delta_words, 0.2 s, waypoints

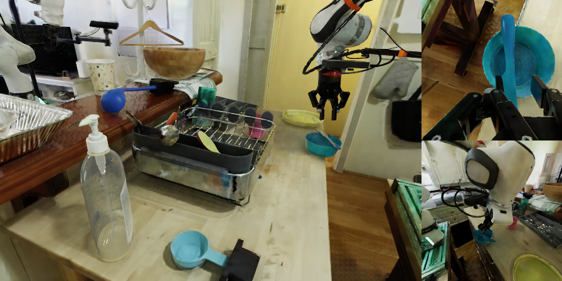R 423 278 783, -1 89 -45, -100 0 2, 35. Camera 396, 2 44 90, 100 -4 0

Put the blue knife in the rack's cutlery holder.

R left 1 down 27 near 20 ccw 1 close 1
